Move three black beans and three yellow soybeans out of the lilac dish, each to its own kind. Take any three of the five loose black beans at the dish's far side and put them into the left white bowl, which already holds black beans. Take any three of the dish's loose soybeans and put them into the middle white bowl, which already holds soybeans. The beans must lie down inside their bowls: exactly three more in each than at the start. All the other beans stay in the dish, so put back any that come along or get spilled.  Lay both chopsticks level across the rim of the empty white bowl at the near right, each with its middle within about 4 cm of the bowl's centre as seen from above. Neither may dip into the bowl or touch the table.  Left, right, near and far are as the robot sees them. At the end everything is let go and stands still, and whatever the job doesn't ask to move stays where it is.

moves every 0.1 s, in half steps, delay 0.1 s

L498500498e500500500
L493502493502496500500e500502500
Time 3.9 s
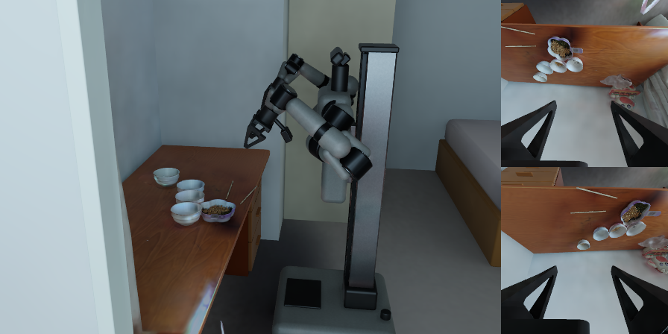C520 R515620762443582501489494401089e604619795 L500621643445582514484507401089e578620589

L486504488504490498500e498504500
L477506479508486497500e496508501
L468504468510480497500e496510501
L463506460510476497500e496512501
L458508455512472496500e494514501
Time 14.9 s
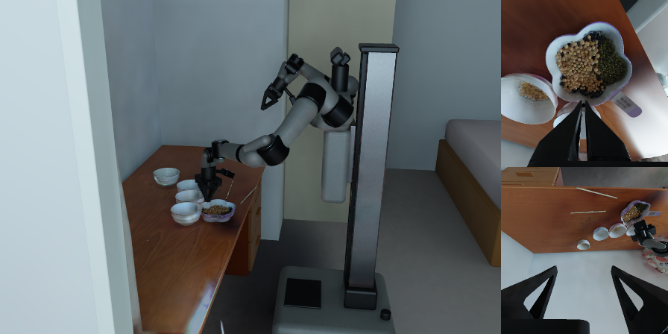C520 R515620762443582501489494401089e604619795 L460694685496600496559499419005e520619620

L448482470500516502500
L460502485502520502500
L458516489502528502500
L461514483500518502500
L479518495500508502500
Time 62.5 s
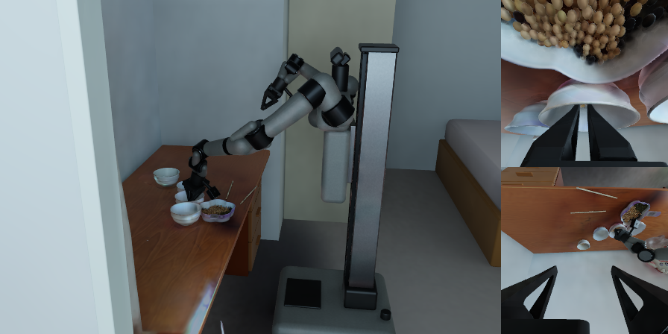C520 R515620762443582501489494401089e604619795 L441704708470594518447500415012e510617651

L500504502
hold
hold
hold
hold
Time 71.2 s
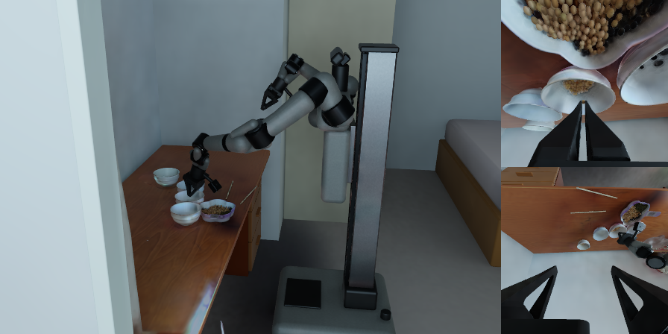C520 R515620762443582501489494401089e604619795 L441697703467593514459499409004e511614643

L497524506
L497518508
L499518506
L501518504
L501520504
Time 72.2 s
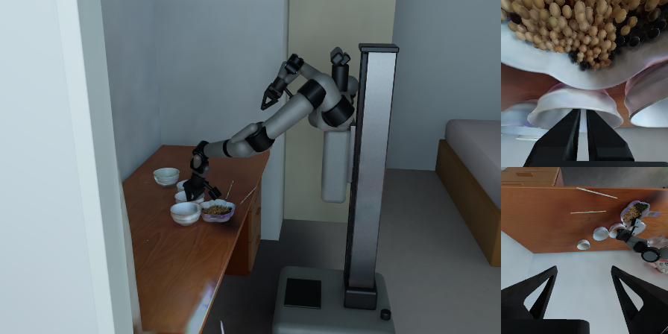C520 R515620762443582501489494401089e604619795 L441704704468594514459499409011e511617647

L498504502
L500506502
L500504502
hold
hold
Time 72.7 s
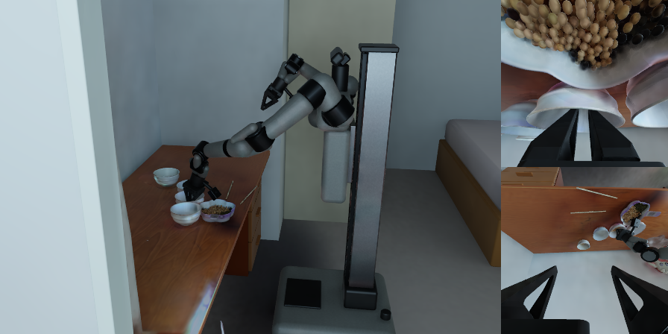C520 R515620762443582501489494401089e604619795 L441705704468594514459499409014e511617647

hold
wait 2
L500484500
L500470500
L500436498
L499410492
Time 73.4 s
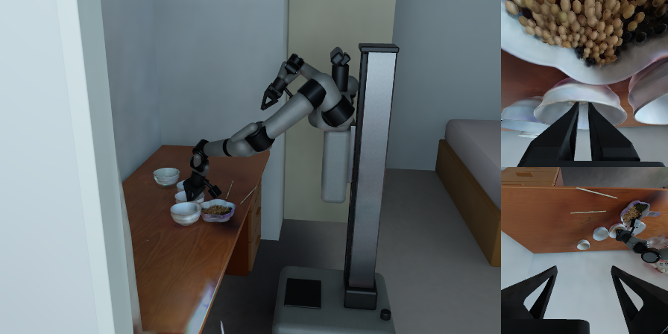C520 R515620762443582501489494401089e604619795 L441702705468594515459501409014e511616645

L512406468498492498540
L529418444495482495540
L538452422493478493540
L538474422493476493540
L541484430495478493530
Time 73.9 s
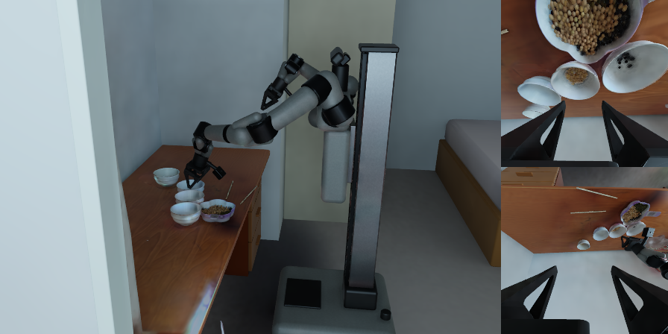C520 R515620762443582501489494401089e604619795 L447683697470595511471502404067e513605631

L542480434495480493514
L540474432495478495500
L538476435495478495500
L525488458497488494500
L522490465497490494500
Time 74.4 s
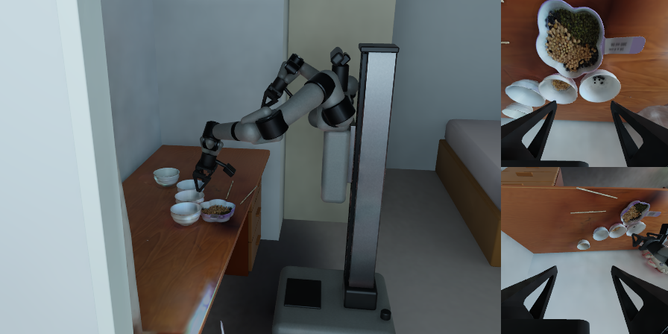C520 R515620762443582501489494401089e604619795 L456678683474596505489502401088e520598618

L528488466497488494500
L529486462496488497500
L522490465496490497500
L521492475498492496500
L516494482498494496500
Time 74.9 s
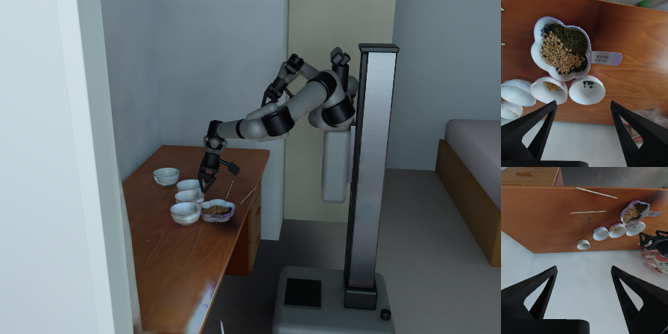C520 R515620762443582501489494401089e604619795 L460676676477597502498501400088e524594613

L516496486
L514496486498496496500
L516494486498496496500
L514494486498496498500
L516494486498496498500
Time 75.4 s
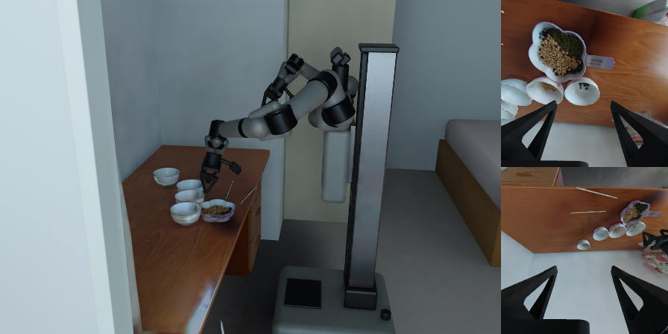C520 R515620762443582501489494401089e604619795 L462675673478598501501501400088e526593611

L516496486
L511498491
L508498497
L508498499
L508500499
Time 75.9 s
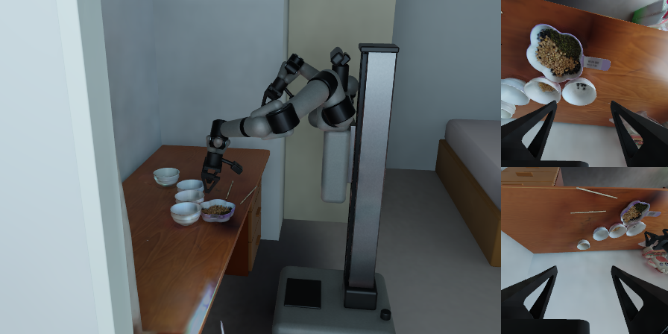C520 R515620762443582501489494401089e604619795 L463674671478598500503501400088e527592609

L508500499
L508500499
L504500498
hold
hold
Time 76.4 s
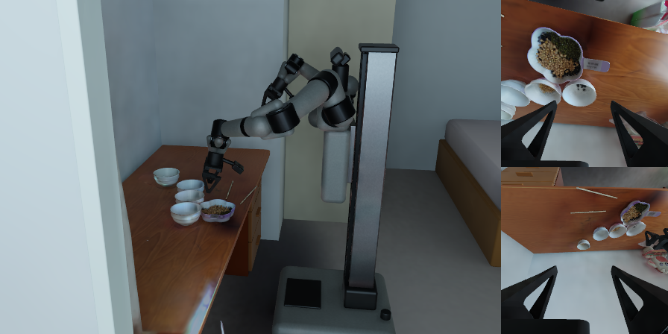C520 R515620762443582501489494401089e604619795 L464674671479598499503500400088e527591609

hold
R498500502e500500500
R495502507498504500500e498502500
R490502515496510499500e498504500
R483504524494514499500e496504501
R478504533494518499500e496506502
R475506540490522499500e496508502
R472506546488526500500e494510501
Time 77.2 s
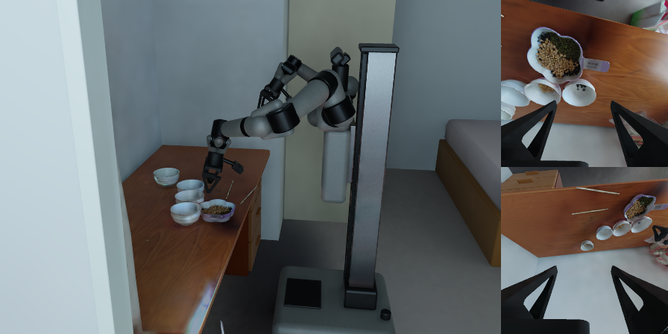C520 R512621766444583502482490402089e603619795 L464674671479598499503500400088e527591609

R470510550486530498500e492512503
R467514557486532498500e490512503
R466516561486534498500e488512504
R466522561483536496500e486514504
R466526563481536494500e484514504
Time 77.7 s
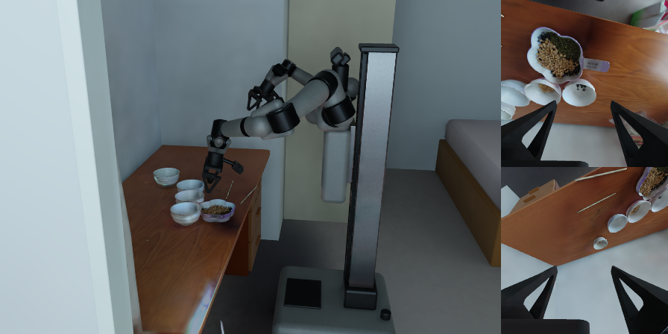C520 R503627779449586505454478414089e601622796 L464674671479598499503500400088e527591609

R466530563481538494500e482516502
R466536561481540492500e480516503
R467542557481538492500e478518503
R466548553483538490500e476518501
R468552547483538490500e474518501
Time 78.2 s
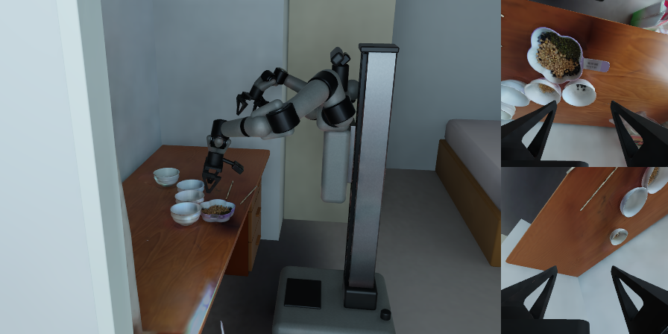C520 R495636792457590505429470436089e597626797 L464674671479598499503500400088e527591609

R466554537483536490500e472516500
R467558528482536488500e469518498
R468562518482534486500e466518498
R469562508484532486500e463516497
R468560500488530485500e461514497
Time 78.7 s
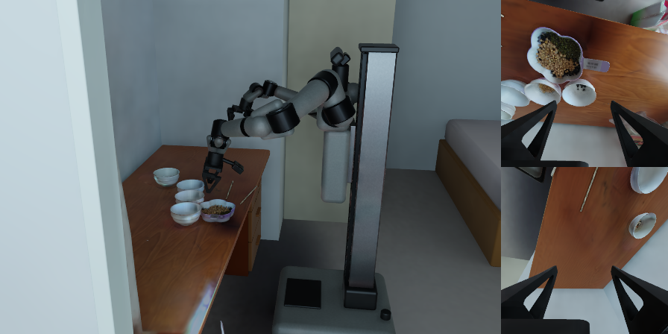C520 R487656800472596501408474470089e588631797 L464674671479598499503500400088e527591609

R470560488490526485500e461512495
R471558478492524485500e459510493
R472556469494522485500e459508491
R473552461496520484500e457506491
R474544457498518486500e456504490
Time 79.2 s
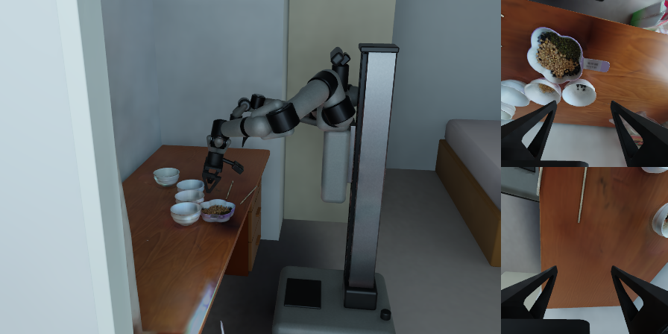C520 R480674794488599498401488493089e578634795 L464674671479598499503500400088e527591609

R477538450500514488500e458502489
R479534446503512490500e458500489
R483530444505510489500e458496487
R485524444507508491500e460494487
R487518445509508495500e460492487
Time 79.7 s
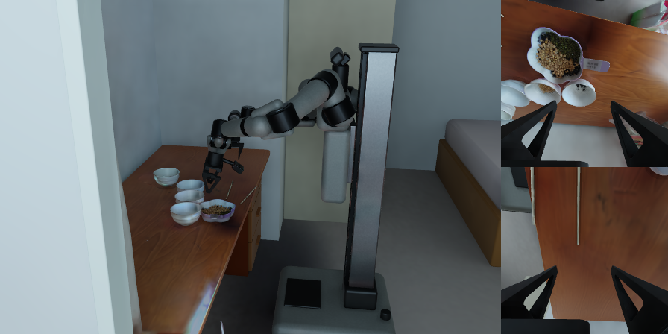C520 R477686780500600500400500505089e568634792 L464674671479598499503500400088e527591609

R489514447511506494500e462492487
R491512449512504496500e464492485
R492508451512502498500e466490486
R496506454512502500500e470488488
R497502460512502500500e472488487
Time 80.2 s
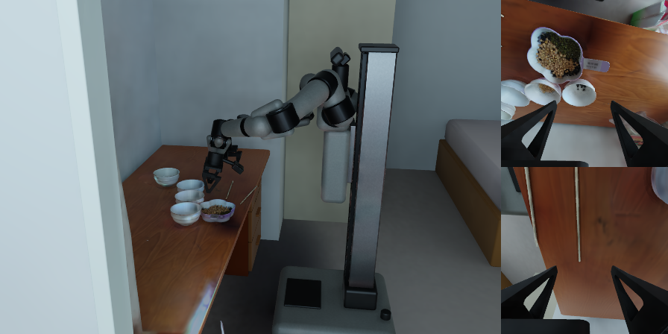C520 R476691767505599510400504509089e560632789 L464674671479598499503500400088e527591609

R497500464510500501500e474488487
R498498468510500503500e476488489
R500498472510500503500e481488490
R501498476508500503500e483490490
R500496482508500503500e485492492
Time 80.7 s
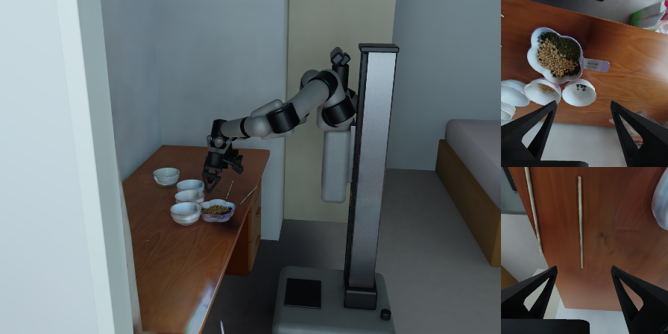C520 R477692758504598519400503509089e554629786 L464674671479598499503500400088e527591609

R498496486506498503500e487492494
R499498490e491494495
R498498496504500501500e494498497
Re496500497
hold
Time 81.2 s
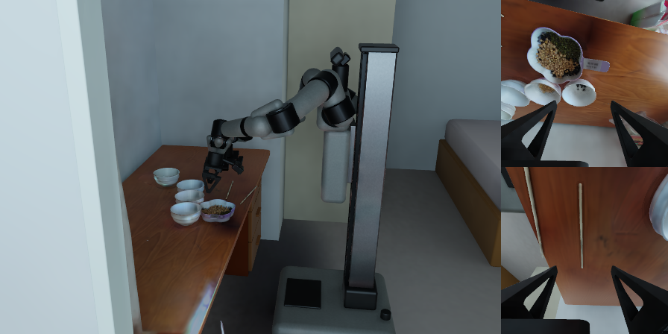C520 R477692756503597523400501509089e552628785 L464674671479598499503500400088e527591609

hold
hold
hold
R504512499500500500460
R506524499500502500460
R508540499500502500460
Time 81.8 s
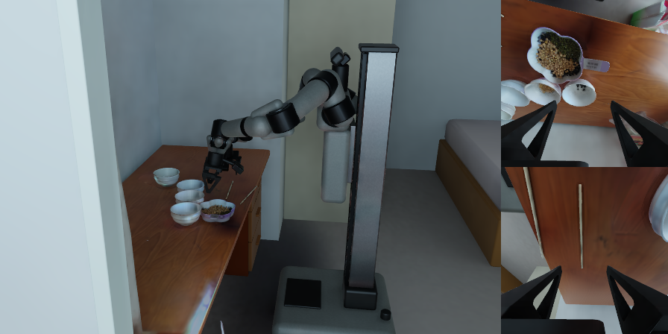C520 R477692756503597524400500509064e552628785 L464674671479598499503500400088e527591609

R512550496498500500464e494494497
R512540496498500498479e490480499
R502522502500500500494
R487510508
R494518501
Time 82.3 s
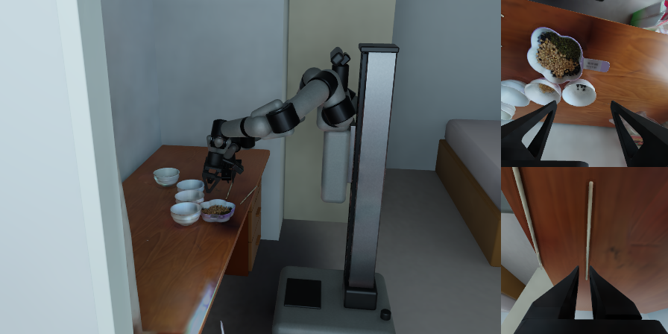C520 R480702755505597524400503509017e551628784 L464674671479598499503500400088e527591609

R498518498e487488496
R500514498e485480496
R496506501
R492506499
R496512499
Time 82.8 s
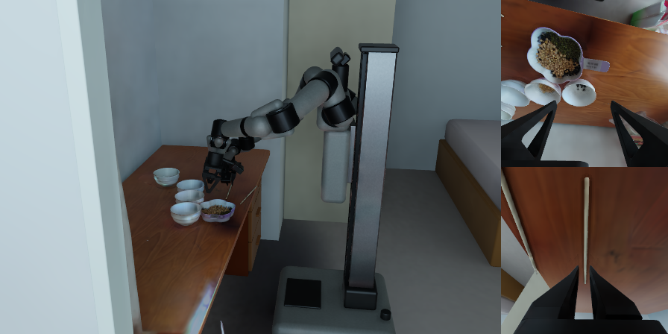C520 R480705756503597524400501509017e549626783 L464674671479598499503500400088e527591609

R500514498
R499514496e491492495
R501510496e492490497
hold
R494496499
